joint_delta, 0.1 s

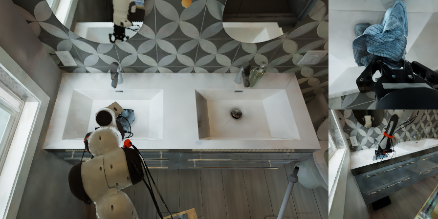R joints -1 33 3 -119 -7 183 24, 700 46 -39, 49 4 -87, 22 96 16, 53. Camera 86 -133 1098, 44 -11 -89, -25 -97 0

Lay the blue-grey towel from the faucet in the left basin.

R503499498500499500502460
